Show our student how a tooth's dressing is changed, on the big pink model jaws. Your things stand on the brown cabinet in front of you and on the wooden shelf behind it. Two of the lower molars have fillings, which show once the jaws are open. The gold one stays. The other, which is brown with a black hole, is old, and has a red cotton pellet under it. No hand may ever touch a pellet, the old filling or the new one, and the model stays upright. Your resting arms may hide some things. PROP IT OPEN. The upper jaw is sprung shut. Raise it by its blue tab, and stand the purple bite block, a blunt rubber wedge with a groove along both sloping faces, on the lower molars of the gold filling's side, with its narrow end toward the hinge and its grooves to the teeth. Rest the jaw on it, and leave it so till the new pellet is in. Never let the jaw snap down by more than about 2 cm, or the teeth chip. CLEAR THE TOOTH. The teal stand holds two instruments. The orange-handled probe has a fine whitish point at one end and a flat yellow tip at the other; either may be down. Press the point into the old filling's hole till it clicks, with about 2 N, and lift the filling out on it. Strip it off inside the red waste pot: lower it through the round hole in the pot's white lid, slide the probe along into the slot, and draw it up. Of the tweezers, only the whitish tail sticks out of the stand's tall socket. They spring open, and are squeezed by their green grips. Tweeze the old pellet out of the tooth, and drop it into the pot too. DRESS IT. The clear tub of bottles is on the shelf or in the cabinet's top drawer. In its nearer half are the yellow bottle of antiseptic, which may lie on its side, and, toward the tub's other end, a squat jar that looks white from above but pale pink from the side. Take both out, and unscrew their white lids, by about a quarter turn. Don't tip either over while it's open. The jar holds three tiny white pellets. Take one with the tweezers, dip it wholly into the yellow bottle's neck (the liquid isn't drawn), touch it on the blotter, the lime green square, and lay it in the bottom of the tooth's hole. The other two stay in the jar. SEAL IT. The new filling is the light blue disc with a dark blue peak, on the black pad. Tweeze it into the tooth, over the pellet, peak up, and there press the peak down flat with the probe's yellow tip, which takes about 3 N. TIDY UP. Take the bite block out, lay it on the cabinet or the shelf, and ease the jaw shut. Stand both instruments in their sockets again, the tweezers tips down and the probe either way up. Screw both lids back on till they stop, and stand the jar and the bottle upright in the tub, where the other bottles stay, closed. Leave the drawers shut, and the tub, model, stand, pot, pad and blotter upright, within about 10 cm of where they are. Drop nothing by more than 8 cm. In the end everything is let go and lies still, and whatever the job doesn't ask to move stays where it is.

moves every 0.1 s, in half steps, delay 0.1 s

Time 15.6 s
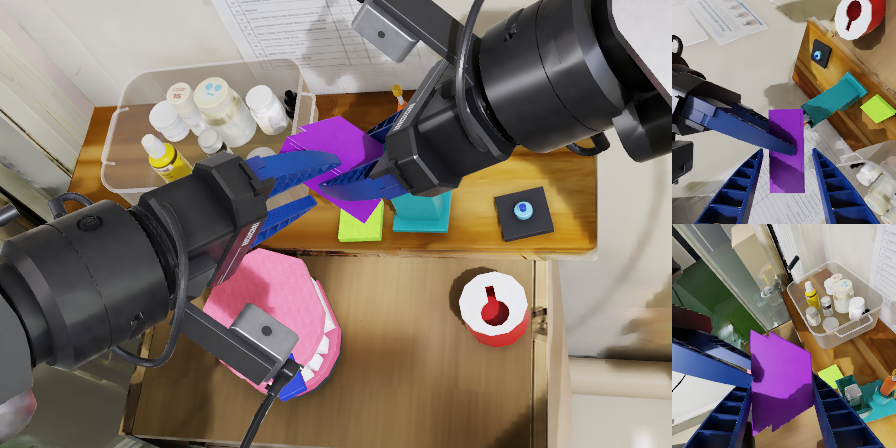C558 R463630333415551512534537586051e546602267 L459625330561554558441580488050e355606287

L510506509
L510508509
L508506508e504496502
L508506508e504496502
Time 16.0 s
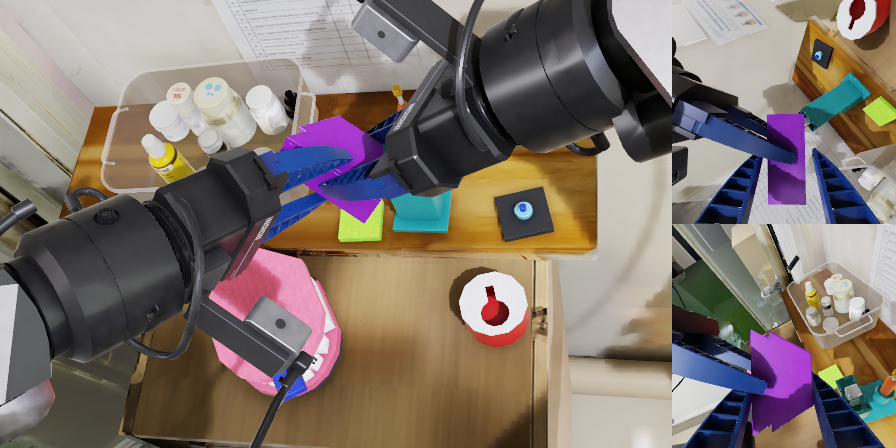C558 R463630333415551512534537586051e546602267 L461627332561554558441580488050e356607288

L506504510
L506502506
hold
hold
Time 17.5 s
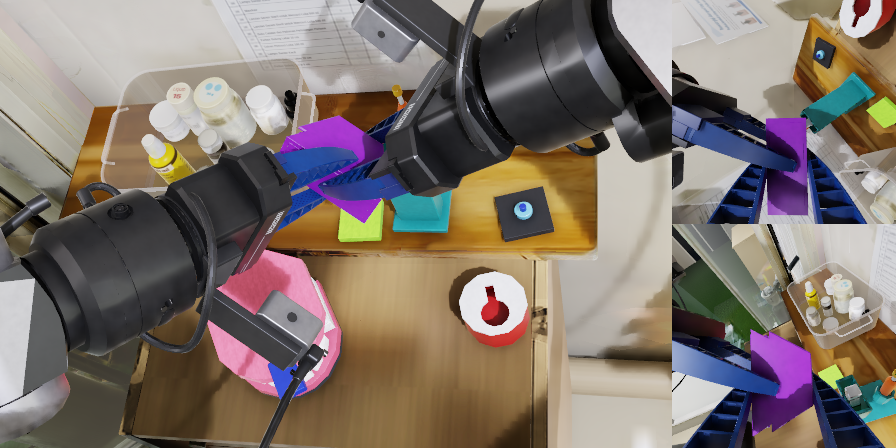C558 R463630333415551512534537586051e546602266 L462628333561553558441580488036e357607289

R500500500500500500514
R500500500500500500512
hold
hold
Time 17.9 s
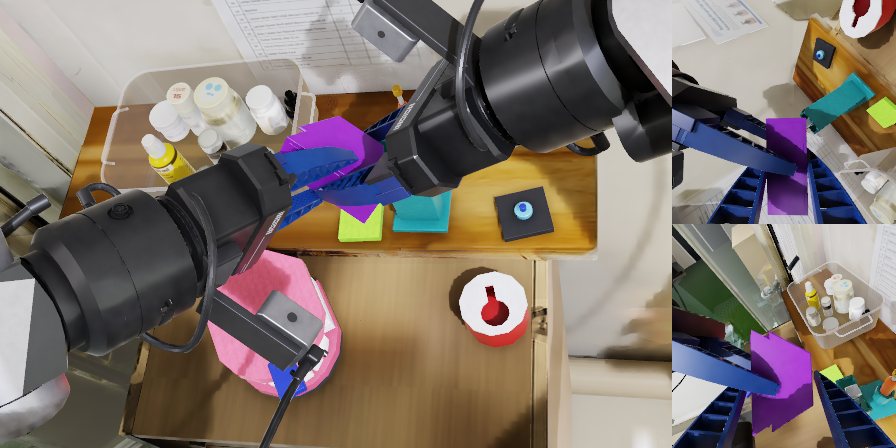C558 R463630333415551512534537586063e546602266 L462628333561553558441580488036e357607289

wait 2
R526484497
R552470493
R566468491508500502500
R565474481516498501500
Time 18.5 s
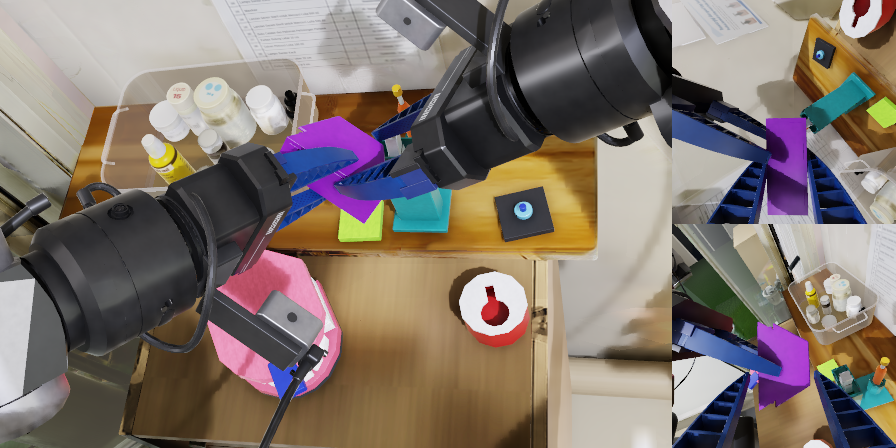C558 R469626332415551512534536587064e548600264 L462628333561553558441580488036e357607289

R547488482512498499500
R545494476516496497500
R552496463526492499500
R547498472522496499500
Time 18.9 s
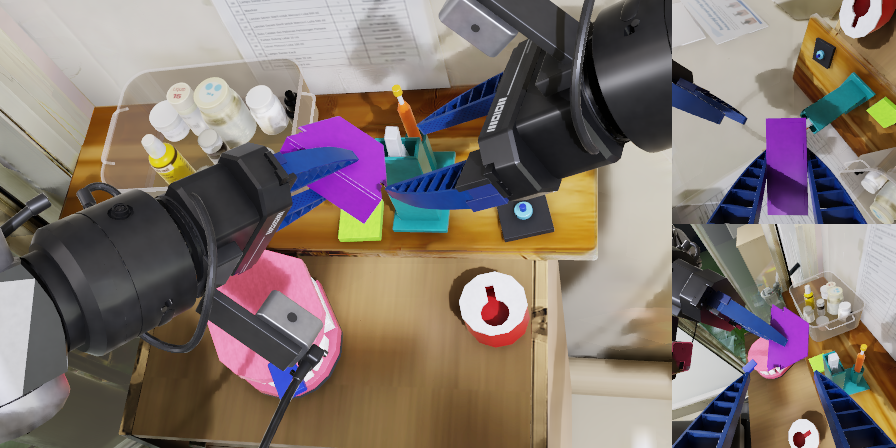C558 R479622327414549516530523592064e555599256 L462628333561553558441580488036e357607288

R537510472522496499500 L477512483493498510490
R534512466530492499500 L452524466485496523490
R527514475518496497500 L463512478491498516490
R517520479518496499500 L465508480493498514490
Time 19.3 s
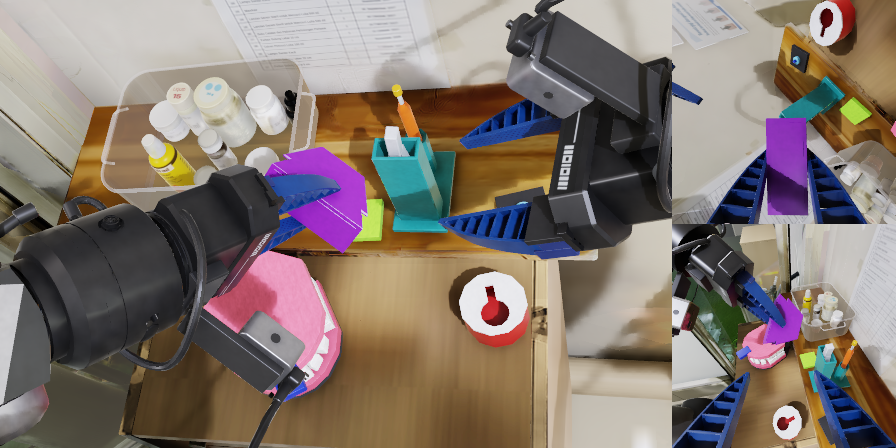C558 R487622321414546521526505596064e563600245 L457631329555563555434573482036e356603288

R511526475528492499500 L450520470487496523490e488448491
R511528479518496499500 L463512478491496518490e490446491
R505530480518494499500 L459514480493494518490
R503536478528492499500 L446526471487496523490
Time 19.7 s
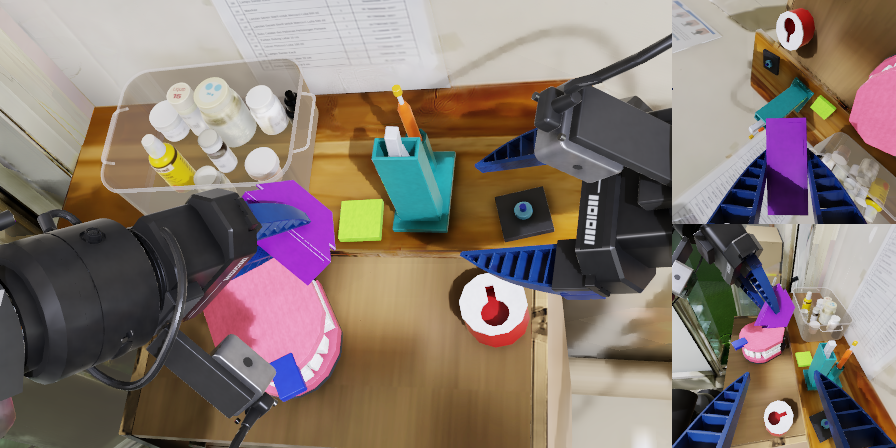C558 R489626318413543525522488597064e566601237 L449635324544574551426562475036e355595286

R503532480520496499500e512504463 L459520478489496517490
R497536480518496499500e508508468 L459518480491496516490e491458486
R493542478526492499500 L446526471487496523490e491450482
R493538480518494499500 L455518478491496518490
